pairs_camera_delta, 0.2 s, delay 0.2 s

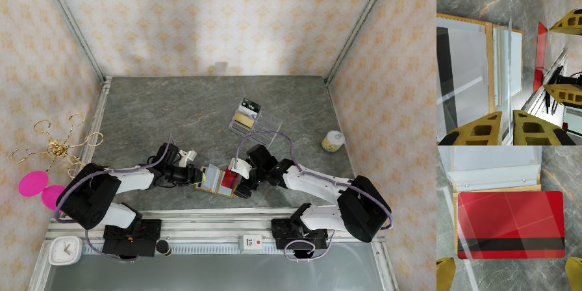R 81 135 976, -53 26 81, 33 -81 48, 84. L -55 131 965, 83 24 50, 55 -30 -78, 4. Camera 960, 2 -49 -87

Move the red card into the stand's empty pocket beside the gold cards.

R: position x=+34 y=-25 z=+0 rotation rx=-1.8 ry=+6.4 rz=+5.6 grip=-11 | L: position x=+18 y=-1 z=-10 rotation rx=+3.8 ry=-14.2 rz=+7.5 grip=-1
